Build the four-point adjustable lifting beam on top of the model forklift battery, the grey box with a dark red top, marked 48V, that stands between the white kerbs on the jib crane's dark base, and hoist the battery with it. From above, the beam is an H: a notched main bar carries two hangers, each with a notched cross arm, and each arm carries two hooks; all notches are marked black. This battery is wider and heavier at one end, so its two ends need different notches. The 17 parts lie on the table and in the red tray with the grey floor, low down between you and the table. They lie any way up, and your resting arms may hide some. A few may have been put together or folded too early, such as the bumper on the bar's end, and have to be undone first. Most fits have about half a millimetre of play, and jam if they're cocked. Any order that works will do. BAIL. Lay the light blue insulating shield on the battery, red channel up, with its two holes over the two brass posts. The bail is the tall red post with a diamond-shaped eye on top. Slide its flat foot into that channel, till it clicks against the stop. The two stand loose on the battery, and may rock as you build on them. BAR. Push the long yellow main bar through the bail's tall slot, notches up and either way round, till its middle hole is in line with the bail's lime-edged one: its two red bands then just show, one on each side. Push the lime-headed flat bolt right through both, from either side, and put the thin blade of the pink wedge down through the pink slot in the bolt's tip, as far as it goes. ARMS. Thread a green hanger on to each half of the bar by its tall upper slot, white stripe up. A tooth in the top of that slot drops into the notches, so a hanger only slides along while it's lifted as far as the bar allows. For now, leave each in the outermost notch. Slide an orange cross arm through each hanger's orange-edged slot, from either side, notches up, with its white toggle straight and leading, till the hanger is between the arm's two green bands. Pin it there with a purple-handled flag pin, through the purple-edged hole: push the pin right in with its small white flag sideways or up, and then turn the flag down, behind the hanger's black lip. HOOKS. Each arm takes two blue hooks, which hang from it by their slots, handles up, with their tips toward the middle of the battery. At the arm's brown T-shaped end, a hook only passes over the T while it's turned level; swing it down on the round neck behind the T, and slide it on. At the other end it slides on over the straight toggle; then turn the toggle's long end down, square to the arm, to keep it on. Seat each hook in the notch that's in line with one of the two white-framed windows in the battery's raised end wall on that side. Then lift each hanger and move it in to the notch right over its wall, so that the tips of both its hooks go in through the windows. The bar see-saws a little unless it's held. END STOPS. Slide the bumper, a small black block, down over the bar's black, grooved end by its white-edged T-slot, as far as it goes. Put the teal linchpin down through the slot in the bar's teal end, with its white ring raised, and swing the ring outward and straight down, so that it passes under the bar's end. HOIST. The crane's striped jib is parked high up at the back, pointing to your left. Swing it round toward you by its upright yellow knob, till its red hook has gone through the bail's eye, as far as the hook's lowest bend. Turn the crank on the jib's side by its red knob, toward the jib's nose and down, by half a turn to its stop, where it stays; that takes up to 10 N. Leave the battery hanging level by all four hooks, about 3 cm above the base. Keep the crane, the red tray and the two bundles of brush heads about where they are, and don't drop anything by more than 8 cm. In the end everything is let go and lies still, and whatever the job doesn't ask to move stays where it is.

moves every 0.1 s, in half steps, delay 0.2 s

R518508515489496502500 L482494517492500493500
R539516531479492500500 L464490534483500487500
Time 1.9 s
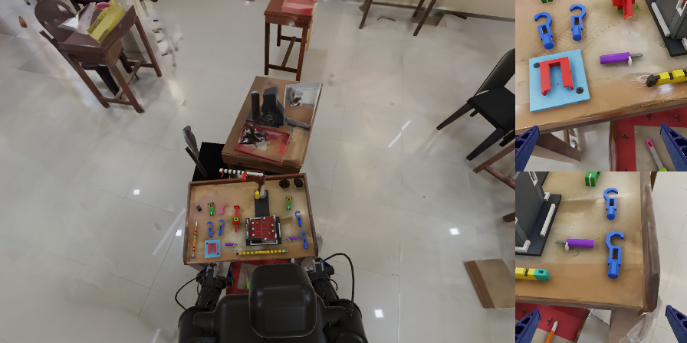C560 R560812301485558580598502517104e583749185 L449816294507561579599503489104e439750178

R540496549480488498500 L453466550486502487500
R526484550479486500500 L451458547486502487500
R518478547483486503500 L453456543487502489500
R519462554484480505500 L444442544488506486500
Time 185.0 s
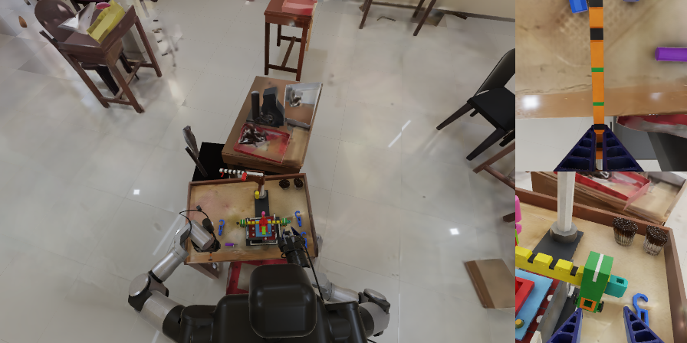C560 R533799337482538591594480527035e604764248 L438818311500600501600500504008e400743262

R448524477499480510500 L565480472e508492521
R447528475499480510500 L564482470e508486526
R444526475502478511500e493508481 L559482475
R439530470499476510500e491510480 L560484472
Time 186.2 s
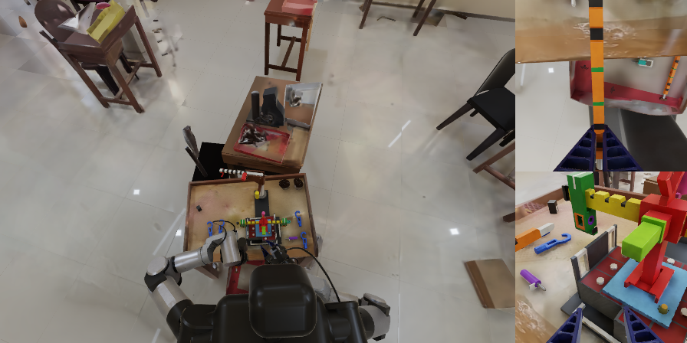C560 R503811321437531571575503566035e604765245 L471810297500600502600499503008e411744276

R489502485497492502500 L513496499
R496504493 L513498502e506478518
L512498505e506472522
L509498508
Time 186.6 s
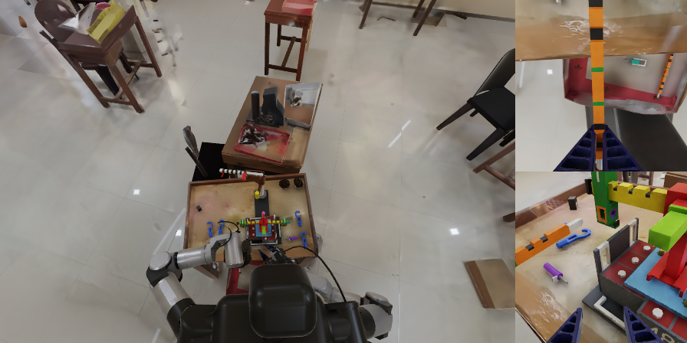C560 R500812317431531565570508570035e606763246 L475810296501600502600499502008e413741280

L508500507
L511500507
L511498507e507480517
L506498503e505474516
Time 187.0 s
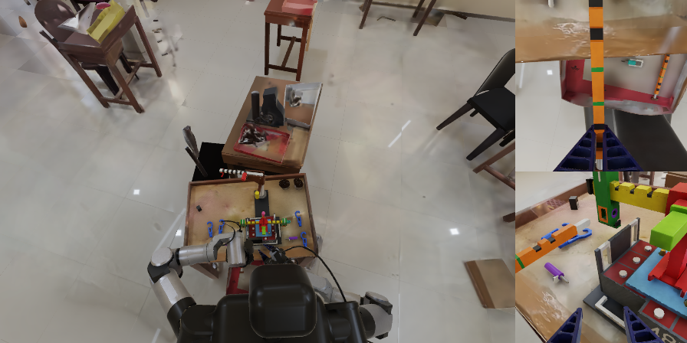C560 R500812317431531565570508571035e606763246 L477809297501600503600499502008e414738283

L500498504
hold
hold
hold
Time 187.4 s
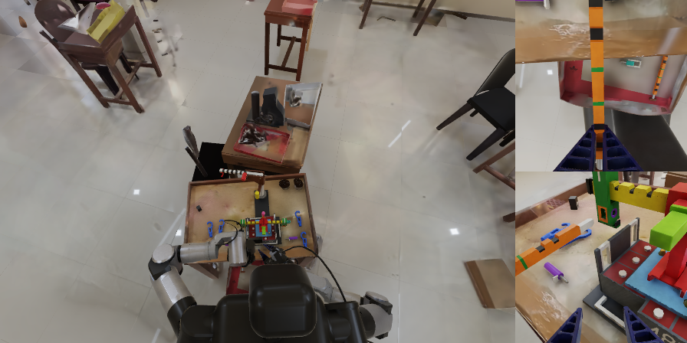C560 R500812317431531565570508571035e606763246 L478809297501600502600499502008e415735285

L500500507
L500502512
L499502514
L501500509
L502500508501500497493e498486504
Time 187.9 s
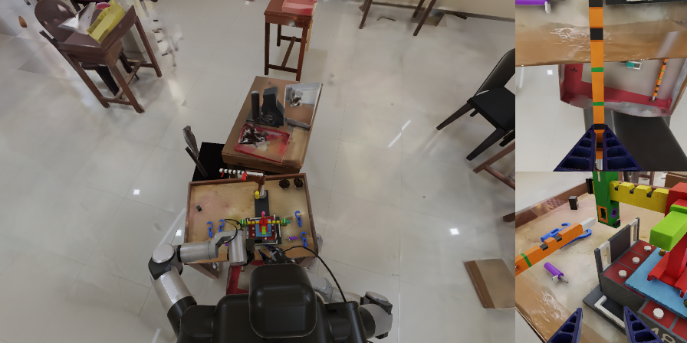C560 R500812317431531565570508571035e606763246 L478809299500600502600500502008e415735286

L502500511e497484506
L496500509
hold
hold
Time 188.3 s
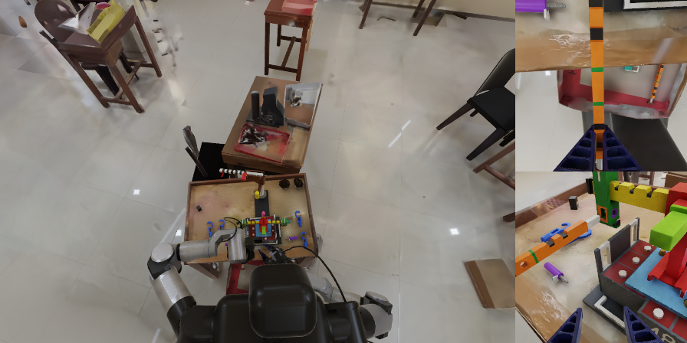C560 R500812317431531565570508571035e606763246 L478809300502600503600498502008e415733286

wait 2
L500500504
L501500509
L501500513
L503500510
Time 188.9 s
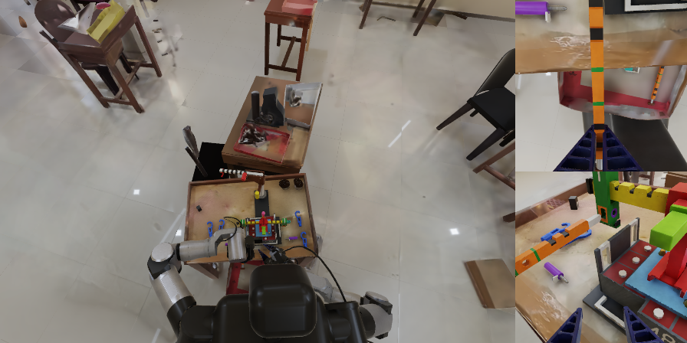C560 R500812317431531565570508571035e606763246 L478809301501600503600498502008e415733286

L503500510
L503498510
L502498511
L501498509
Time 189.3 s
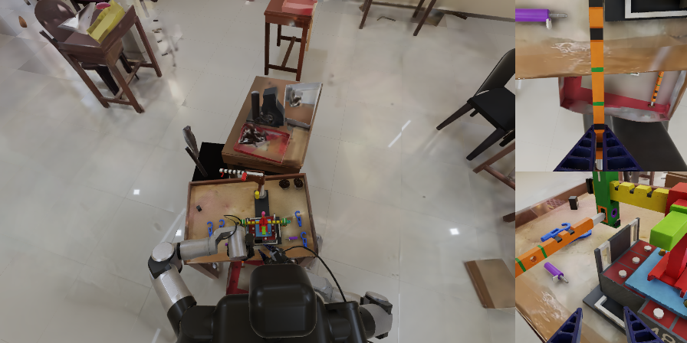C560 R500812317431531565570508571035e606763246 L478810303501600503600499502008e415732287

L501500509
L503500512
L503498512
L503498510
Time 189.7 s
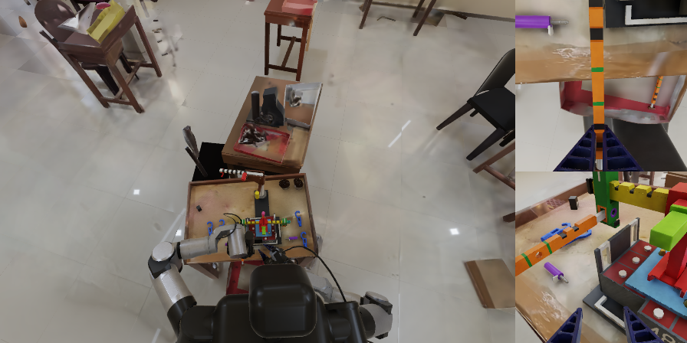C560 R500812317431531565570508571035e606763246 L478810305501600503600499502008e416732287

L503500510
L502500511
L502498511
L502498508
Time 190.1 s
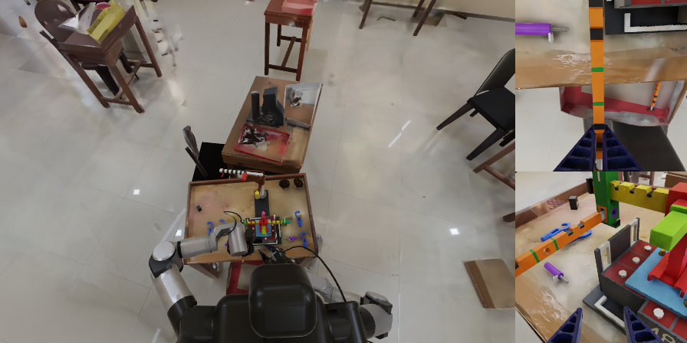C560 R500812317431531565570508571035e606763246 L478810307501600503600499502008e416732288

L503498510
L502500511
L503500512
L502498508
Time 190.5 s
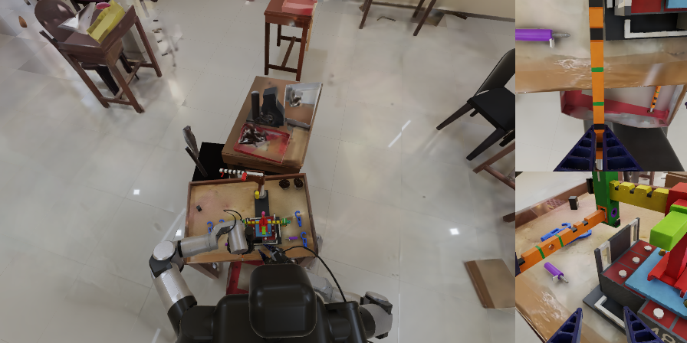C560 R500812317431531565570508571035e606763246 L478810309501600503600499502008e417732288

L503498510
L502500511
L501500513
L502498508
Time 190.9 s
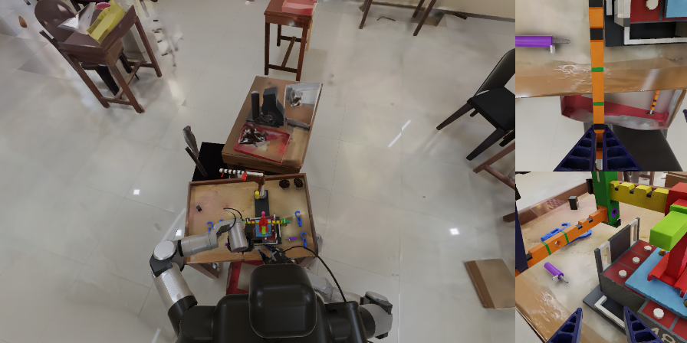C560 R500812317431531565570508571035e606763246 L478809311501600503600499502008e417731288

L502498508
L502498511
L503500512
L503500510
